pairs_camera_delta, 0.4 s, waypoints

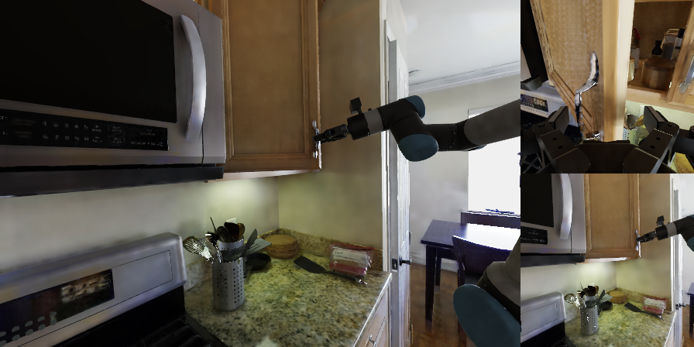R 190 -111 718, -89 27 36, 36 -4 93, 84. Camera 520, -3 -100 -4

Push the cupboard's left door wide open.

position x=-6 y=+0 z=-2 rotation rx=+0.1 ry=-1.0 rz=+0.0 grip=-27
